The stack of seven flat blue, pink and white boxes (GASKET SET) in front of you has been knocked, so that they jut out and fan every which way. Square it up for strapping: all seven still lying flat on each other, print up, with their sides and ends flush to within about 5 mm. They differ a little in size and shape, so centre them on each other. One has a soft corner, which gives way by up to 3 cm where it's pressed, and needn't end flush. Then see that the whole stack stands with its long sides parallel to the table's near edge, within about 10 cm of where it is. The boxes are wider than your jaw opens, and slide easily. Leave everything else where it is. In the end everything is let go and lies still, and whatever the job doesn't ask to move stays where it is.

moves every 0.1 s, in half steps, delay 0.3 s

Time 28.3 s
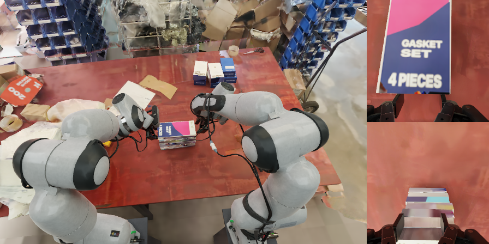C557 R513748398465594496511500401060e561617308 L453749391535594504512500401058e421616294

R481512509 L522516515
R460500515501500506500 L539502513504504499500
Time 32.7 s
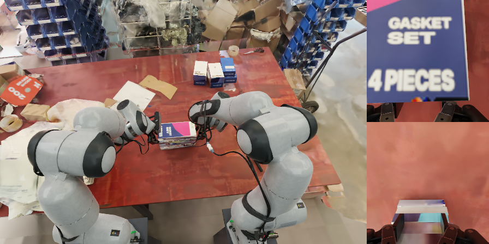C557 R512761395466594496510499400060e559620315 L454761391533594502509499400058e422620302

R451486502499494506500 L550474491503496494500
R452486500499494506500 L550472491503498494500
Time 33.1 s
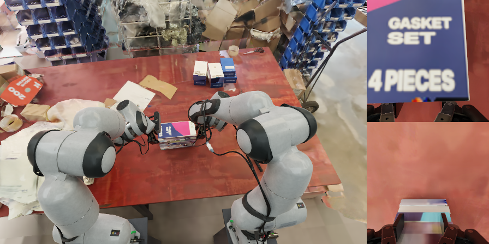C557 R511761396466594496510500401060e559620315 L454761391533594503510500400058e422620302

R452486500499494506500 L550472491501498494500
R480488495499496504500 L521480491501500496500
R511492491500500502500 L491486491500500498500
R521492491500502500500 L479490489
R540474485 L464474483
R557456483 L449456475
R567436495502500500512 L436438481500502498513
R574420508502498502512 L429424488500502498513
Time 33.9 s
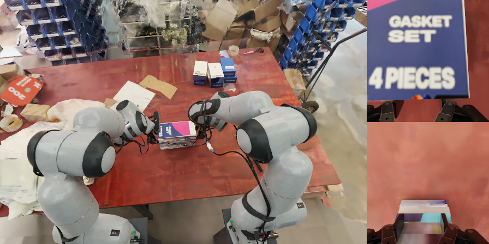C557 R513761396466594496510499400060e559620315 L452761391533594503510500401058e422620301

R574398506502498500524 L429400486500504500524
R570382501500496500512 L434386483500504500512
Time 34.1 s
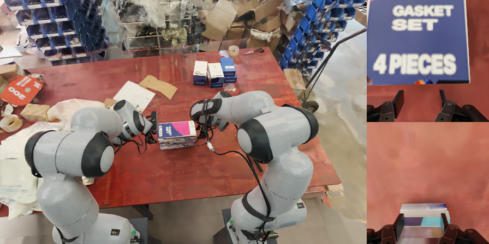C557 R516760397466594496509499400060e560619313 L448760391534594503511500401060e421619300

R563366496500496498518 L444368480500504500517
R555354493500498498506 L452358479500502500506
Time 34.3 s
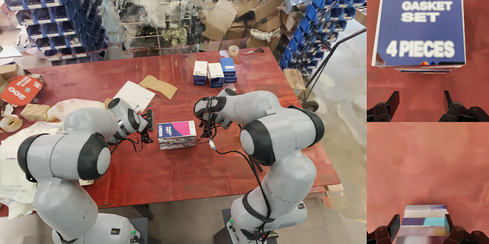C557 R521754398465594497508500400072e562618310 L443754391534594504511500401072e419617296

R547354492500498498506 L462358481500500502506
R542360489 L468362484
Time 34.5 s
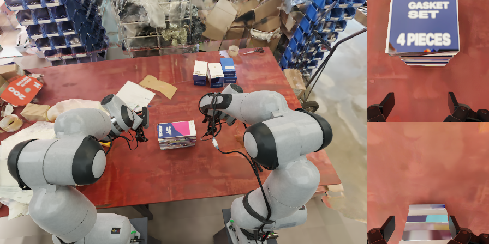C557 R526747399465594496509499400084e563616306 L438747391534594504510500400084e418615291

R530400490 L480402485
R522440489 L487442488
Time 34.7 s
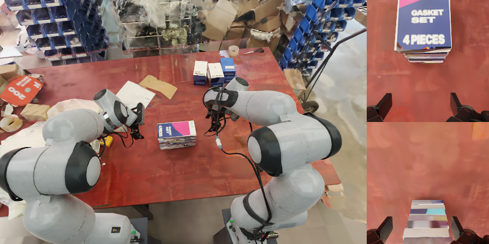C557 R529737400464593496510500401090e564614300 L435737390535594504509501400089e417613285

R515474490 L493474489
R512492489 L495492491
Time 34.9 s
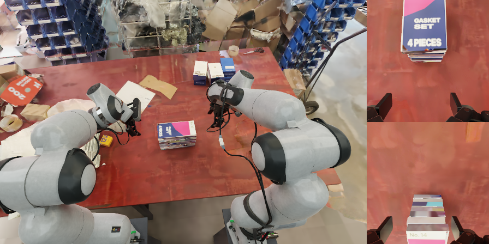C557 R531727400464593497511501401090e565612295 L433728390535594505509501400089e416612280

R511496491 L495494491
R511496491 L495494491
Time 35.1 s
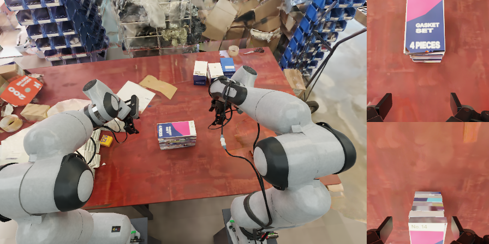C557 R531725399464593497511501401090e565612293 L433725390535594505509502400089e416611277

R511494493 L497494494
R509492495 L498492498
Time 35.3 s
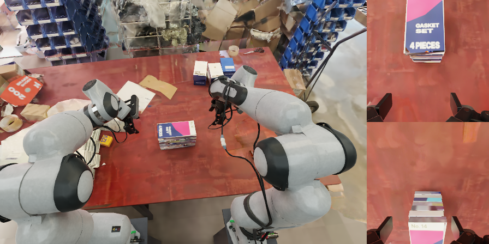C557 R531725399464593497511501401090e565612293 L433725389534594505509501400089e416611277

R504492497 L500492500
R502492498 L502492500
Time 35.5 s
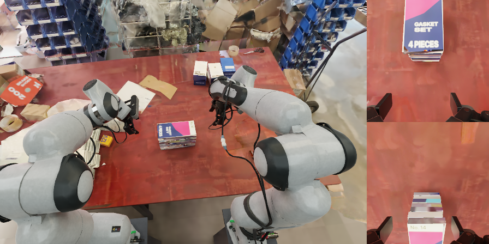C557 R532725399465594496510500401090e565612293 L432726389534594504510500400089e416611277

R500492498 L502494500
R500494498 L502496498
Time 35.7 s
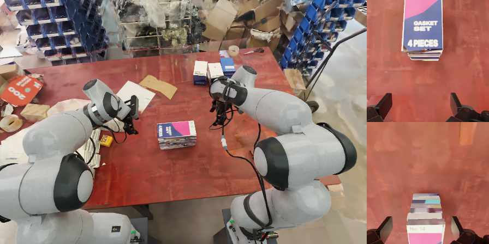C557 R533725399466594496510499401090e565612293 L432725389534594503510500401089e416611277

hold
hold
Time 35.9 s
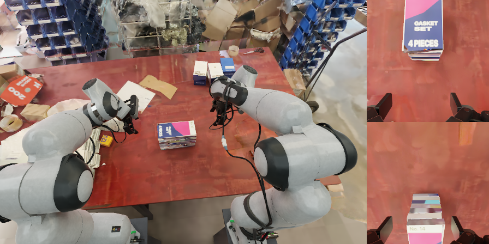C557 R533725398466594496510499401090e565612292 L432725389534594503510500401089e416611277

hold
hold
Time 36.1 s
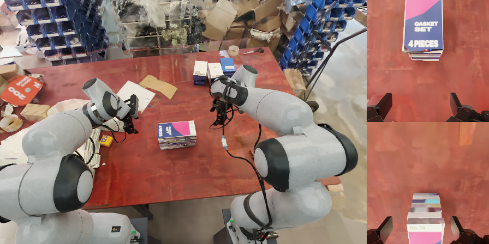C557 R533724398466594496510500401090e565612292 L432724389534594503510500400089e416611277

hold
hold
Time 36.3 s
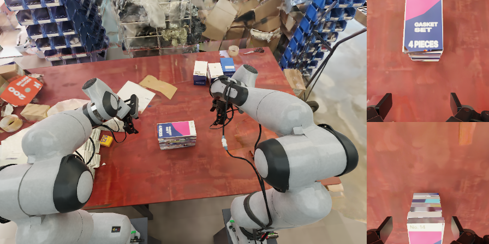C557 R533724398466594496510500401090e565612292 L432724389534594503510500400089e416611277

hold
hold
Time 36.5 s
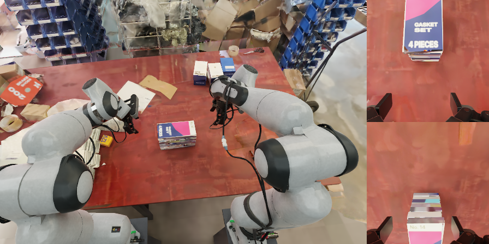C557 R533724398466594496510500401090e565612292 L432724389534594503510500400089e416611277

hold
hold
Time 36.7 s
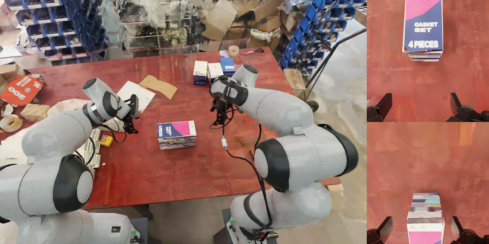C557 R533724398466594496510499401090e565612292 L432724389534594503510500400089e416611277

hold
hold
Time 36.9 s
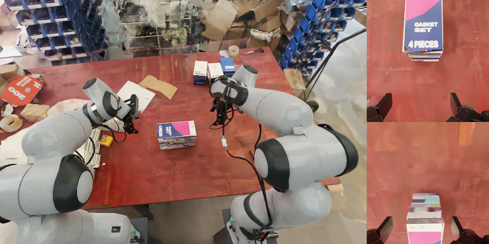C557 R533724398466594496510499401090e565612292 L432724389534594503510500400089e416611277

hold
hold
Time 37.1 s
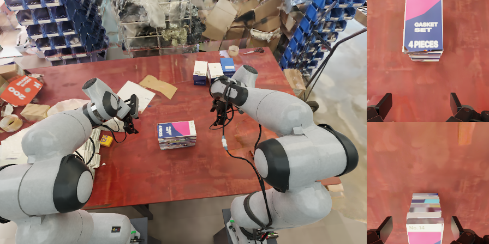C557 R533724398466594496510499401090e565612292 L432724389534594503510500400089e416611277

hold
hold
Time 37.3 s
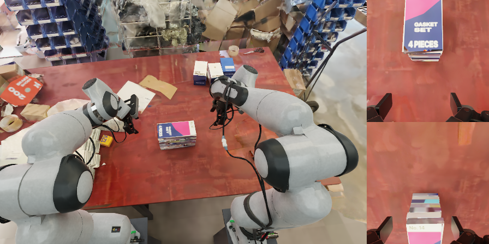C557 R533724398466594496510499401090e565612292 L432724389534594503510500400089e416611277

hold
hold
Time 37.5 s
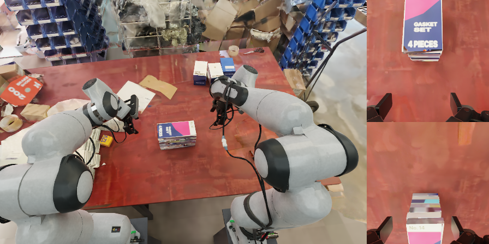C557 R533724398466594496510499401090e565612292 L432725388534594503510500400089e416611277

done
